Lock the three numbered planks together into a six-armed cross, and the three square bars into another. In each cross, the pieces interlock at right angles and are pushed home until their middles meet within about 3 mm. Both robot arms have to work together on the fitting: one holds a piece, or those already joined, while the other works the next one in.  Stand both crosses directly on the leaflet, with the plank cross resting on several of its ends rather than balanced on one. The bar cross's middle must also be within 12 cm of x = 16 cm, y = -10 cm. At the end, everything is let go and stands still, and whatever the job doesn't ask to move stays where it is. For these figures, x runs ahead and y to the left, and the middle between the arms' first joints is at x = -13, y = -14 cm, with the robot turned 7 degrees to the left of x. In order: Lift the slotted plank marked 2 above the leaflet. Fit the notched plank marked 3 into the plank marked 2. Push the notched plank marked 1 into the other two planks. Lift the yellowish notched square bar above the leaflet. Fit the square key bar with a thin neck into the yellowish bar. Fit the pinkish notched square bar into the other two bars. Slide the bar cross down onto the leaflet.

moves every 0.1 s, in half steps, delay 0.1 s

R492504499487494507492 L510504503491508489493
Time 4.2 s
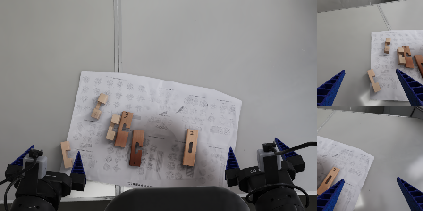C579 R553759276486557581598496520104e575696159 L440759272509557582599502487104e428698154

R484508499477488514492 L518506505483518481493
R474508502464482521479 L527506516472530470481
R462516499450478528483 L541512519461538461484
R448520502446482522471 L546518525456542467474
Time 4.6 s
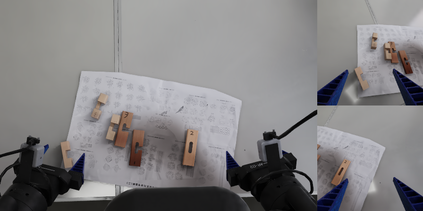C579 R547763274469572563595517527085e588699171 L447761273535566567594478473087e408698166

R438530500445490516479 L554528524454540473481
R420534492456508503477 L567536523458526495475
R420538490469522486486 L573544521463514517484
R415528482483524479489 L577536512476504532487
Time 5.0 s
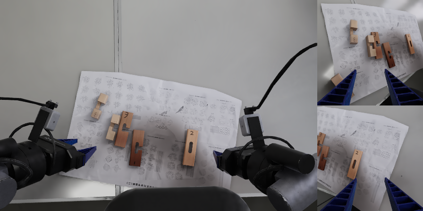C579 R535770272465587535594531515053e592710195 L459768276554578533583457466054e391700199

R433524485494524471495 L562530508489496543494
R439520484500526470500 L558522500499492546495
R443520482502526470500 L550520500503490546500
R455516483502518476500 L540514495503492536500
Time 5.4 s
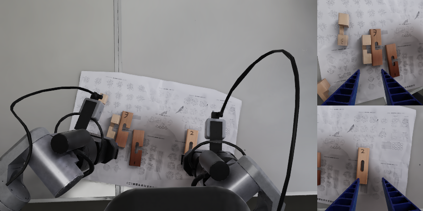C579 R523775270493593536599510493045e572722203 L469775278523593528595484474044e405713217

R469514488501512480500e454510531 L528510496502494526500
R486508495501506490500e482504525 L512506497501498514500
R492502499 L508502499
hold
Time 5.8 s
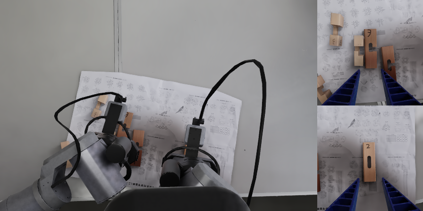C579 R518777268506593537599500485045e562724206 L474777277507595530597500477044e417719224

hold
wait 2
L502516500
L504532500
R498514500 L502536496
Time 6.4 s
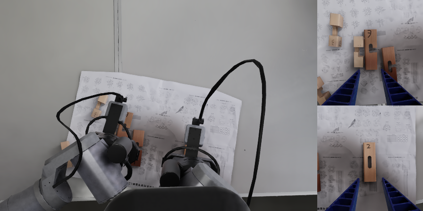C579 R518777268506593537599500485045e562724206 L475779278507595531597500477043e417719224

R498530502 L500530496
R502536498e515498509 L498526494
R502532496e517498513 L497530492
R500518500 L498530496496500502493
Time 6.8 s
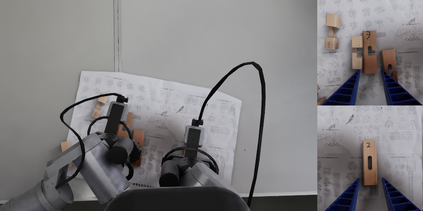C579 R518783268506593537599500485045e564724207 L475781279508594532597500477043e418719223

R498512500 L500530500496498502493
R498506500500500500460 L500530500496500502460e501498510
R498502498500500500460 L502530496496500502462e499498508
R498500498500500500468 L507530488494502500476
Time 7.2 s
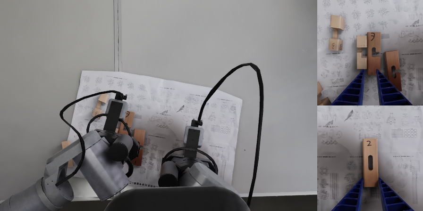C579 R518785268506593537599500485030e565724208 L474781281506594533598501479015e418719224

R500500500500500500473 L500500500500500500495
R500500500500500500473 L500500500500500500500
R500500500500500500473 L502500504
L502506498
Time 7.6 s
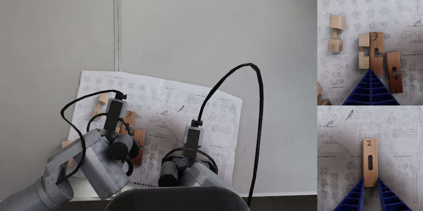C579 R518785268506593537599500485028e565724208 L474782281506594532598501479000e417719224

hold
hold
L504498494498502500518
L507496490496504498518
L507494490496506498513
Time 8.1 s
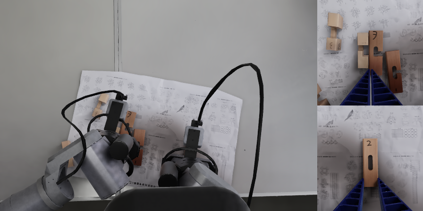C579 R518785268506593537599500485028e565724208 L475782280507595531597500478010e418719224

L500496496
L500498498500500500520
L506498496500500500520
L508498497500500500511
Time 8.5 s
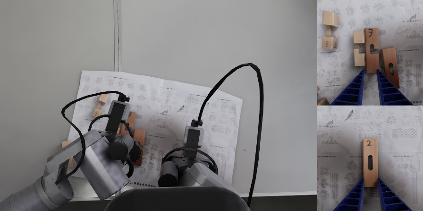C579 R518785268506593537599500485028e565724208 L476782279508595529597499476031e418719225

L506498498
hold
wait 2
L500508502
L498516506502500502500
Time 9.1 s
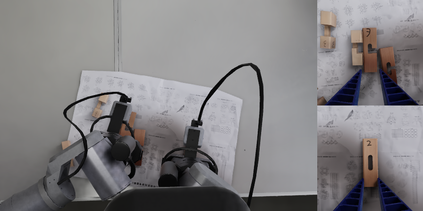C579 R518785268506593537599500485028e565724208 L476782278508595530597499476037e418719225

L500518504
L502516502
Re509498513 L502508502500500500463
Re509498513 L500502502500500500463
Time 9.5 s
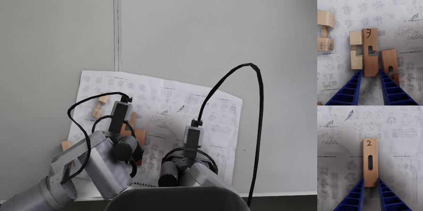C579 R518785268506593537599500485028e565724208 L476785279507595530597500476032e419719225

L500500500500500500473
L500500500500500500473
L500502500500500500473
R500484500 L500488500
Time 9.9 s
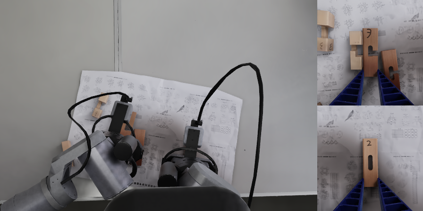C579 R518785268506593537599500485028e566724209 L476785279507595530597500476028e419719225

R500468500 L500476500
R483448509505498518490 L496462502498504498490
R469438518510494535490 L488454503498510498490
R462448525512494553490 L473452508498520498490
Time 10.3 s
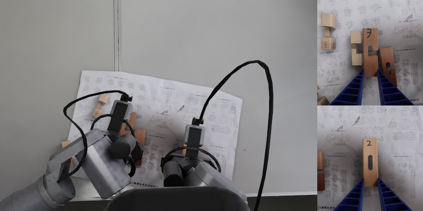C579 R515777269497592539599508487028e568723208 L476780279509595528596499473028e417718226

R450460530511492567490 L466456506496528496490
R454466533503492566490 L451464509494538494490e422448518
R451464537497492566490 L447468510495546492490e414436518
R453466543489490563490 L441470518495546492490
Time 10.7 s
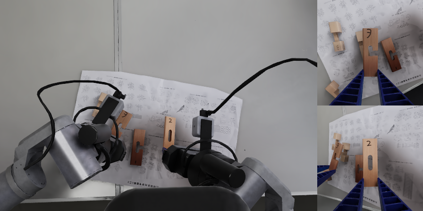C579 R503768274452578540584555495028e582718204 L469772279519596520586493450028e406711229

R455472539484488559490 L445472518491548489490
R477482534491496535490 L463482517496524496490
R478488530486494531490 L466482520496524496490
R475484518486492527490 L481488507494522494490
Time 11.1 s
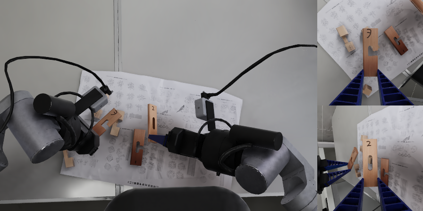C579 R493762280423557529558581494028e589715212 L461767280530595508567485428028e395700232

R473486534482492531490 L464482523494524496490
R475486518484492525490 L481488507494522496490
R472484532478490530490 L468482524494524494490
R450470530464478548490 L469476518489542489490
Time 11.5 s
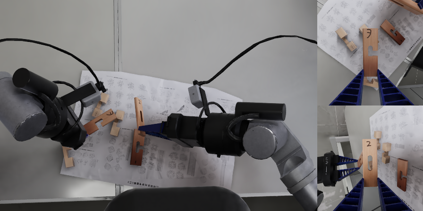C579 R487758283411542516540591487028e586715223 L456764282535594497551479417028e394696236

R459478541467482538490 L463472535491538491490
R471486534474488524490 L476476530489536489490
R487494517487494513490 L502484526490524493490
R497498510 L520490526494512498490
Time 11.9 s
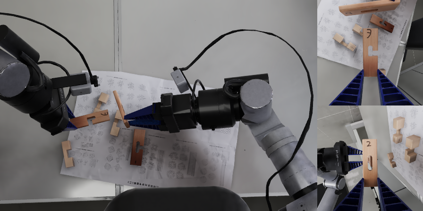C579 R479754288402520499519594472028e573717237 L451759287538590480524469408028e397692245

R502500504 L517494513498508498490
R500496502 L504498504e499490508
R500496502
R500496502
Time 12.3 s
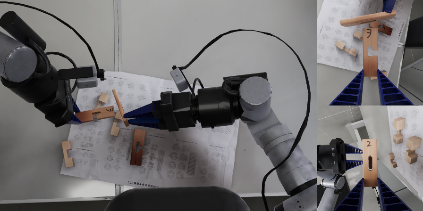C579 R479754289402519498519594471028e571717239 L454758289538589476519467408028e400691250

hold
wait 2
L506496500498496502490
L514494499498494504490
L516496497
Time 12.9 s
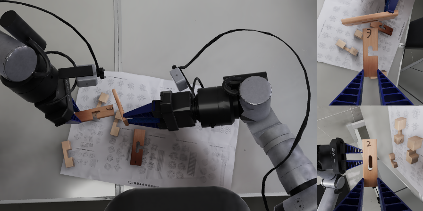C579 R479754289402519498519594471028e571717239 L454757290538590477522467408028e400690250

L512498499
L508500501e499486510
L508500501e497484510
L500500502
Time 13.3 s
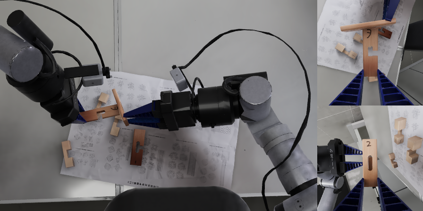C579 R479754289402519498519594471028e571717239 L457757290538590476522467408028e401689252

L500498502
L500496504
L500496504
L500502502500498496490
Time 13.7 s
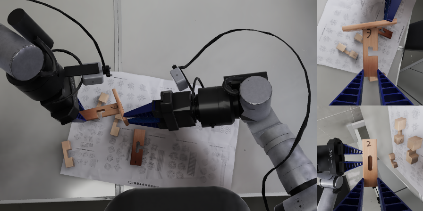C579 R479754289402519498518594471028e571717239 L457756290537590477523467408028e400688252

L502506500500494494490e488494493
L504506496500488494490e483496487
L505506492500486496490
L502504496500492498490
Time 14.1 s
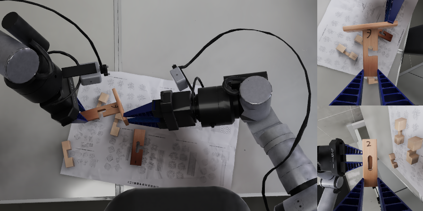C579 R479754289402519499519594471028e571717239 L458757290542588479527466410028e399688251

L502502496500492498490
L506502494500488498490
L507502492500488498490
L504500494500492500490
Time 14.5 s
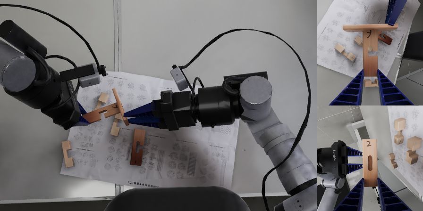C579 R479754289402519498519594471028e571717239 L459758289545588482533465412028e397688248

L504500498
L506500500
L506500500
L504502500
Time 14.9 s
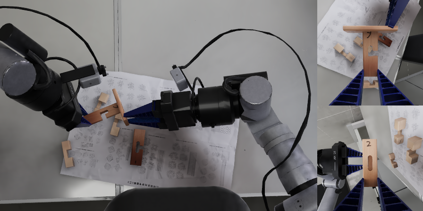C579 R479754289402519498519594471028e571717239 L459758288545588483535465413028e396689247

hold
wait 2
L510500503
L516500507
L520500507
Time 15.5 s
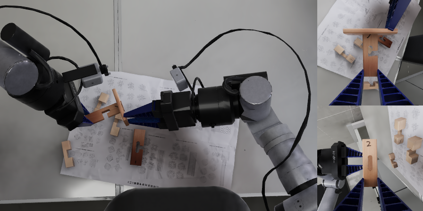C579 R479754289402519498519594471028e571717239 L461758289545588483535465413027e397689248

L517498509
L519498509
L523498512
L523498512
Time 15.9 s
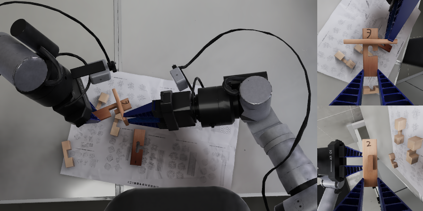C579 R479754289402519498519594471028e571717239 L465757291545588483535465413027e400689250

L519498509
L514500507
L512500507
L510498505
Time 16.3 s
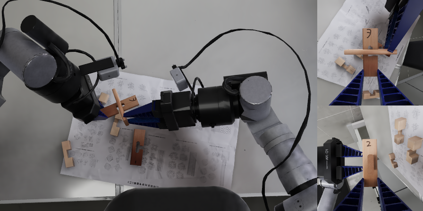C579 R479754289402519498519594471028e571717239 L469757292545588483535465413027e403690253

L508498505
L510498505
L510498505
L510498505
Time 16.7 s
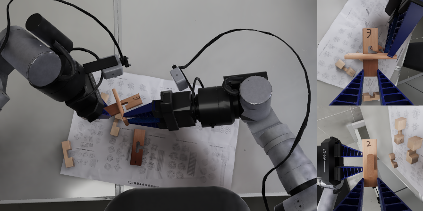C579 R479754289402519498518594471028e571717239 L471757293545588483535465413027e404690254

L506500502
hold
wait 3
R500500500500500500516
R500500500500500500516
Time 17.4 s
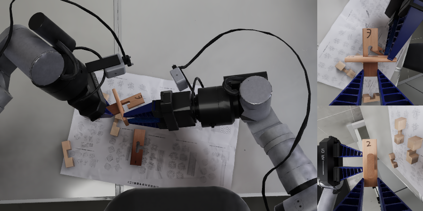C579 R479754289402519498519594471028e571717239 L472757293545588483535465413027e405690254

R500500500500500500513
hold
hold
hold
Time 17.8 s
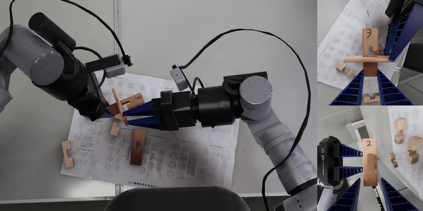C579 R479754289402519498519594471042e572716239 L472757293545588483535465413027e405690254

hold
R522496502
R544492501
R546504501505504482500
R532516494511504465500
R511524485518502449500 L498496504504494500490
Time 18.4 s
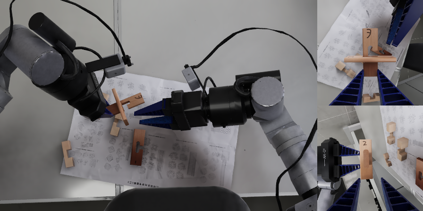C579 R487755289404528500527592472042e578715237 L472757293545588483535465413027e404690254

R497532482520502439500 L493494508506488502490
R489528479523500437500 L483492511508480505490
R489528481523498437500 L481490513510474507490
R487526481522498439500 L479490513511474509490
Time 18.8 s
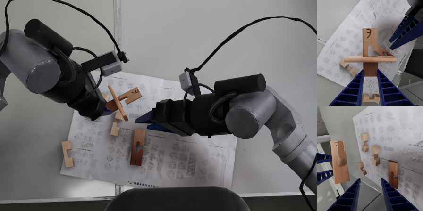C579 R488764287427568510566573481042e585710239 L470756295544589492546470417027e401690252

R487530479520500439500 L481488513513474509490
R485528479520500441500 L481488513512474507490
R489530481518500441500 L481488513512474507490
R491530483516500443500 L481488515511472509490
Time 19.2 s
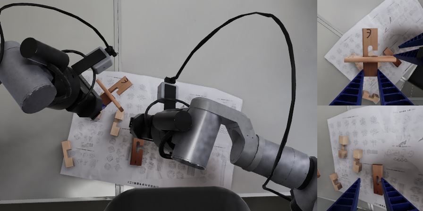C579 R488771284465591523592538487042e572711248 L466754299539592508564480426027e396688248

R495532486516500443500 L483486513511474509490
R499526490513500455500 L485490509510480507490
R499520492510500467500e428478527 L488494505506486504490
R502510500505500482500e464480523 L492496501502492502490
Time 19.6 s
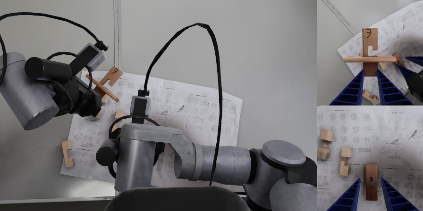C579 R486777281499595532599505488042e551711253 L463752301531593521577488438027e394687246

R502502504502498494500 L494498502
R504500502 L494500502
L494500502
L494500502
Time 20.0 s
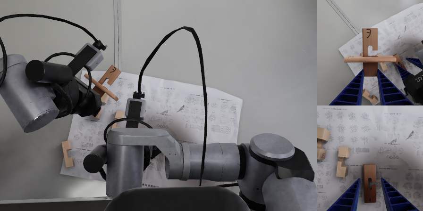C579 R487777281504594534599500489042e548708256 L463751301531593522579489439027e394687246

L496500500
hold
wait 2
R498516502
R498532502
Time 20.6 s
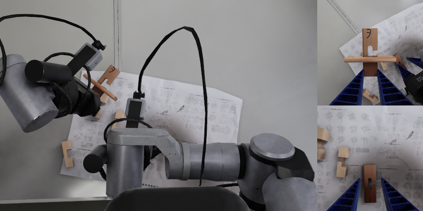C579 R487778281504594534599500489042e547708256 L463751301530593522579489440027e394687246

R498536498
R500530496e497492510
R498522496e497486516
R502512504
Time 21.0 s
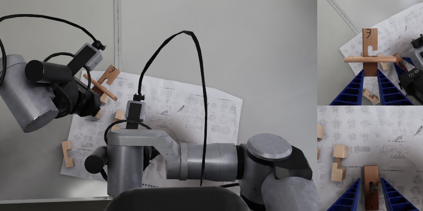C579 R486784281504594533599500488042e547708256 L463751301530593522579489440027e394687246

R502506500500500500460
R500502500500500500460
R500502498500500500472
R500502498500500500472
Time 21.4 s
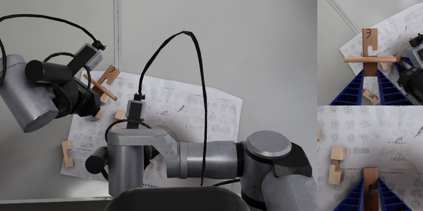C579 R486785282504594534599500488028e547707257 L463751301530593522579489440027e394687245

R498502498500498500473
hold
R500484498
R500468498
R501454508495516518490
R503450512487530535490e569486517
R509460515483538545490e592494503
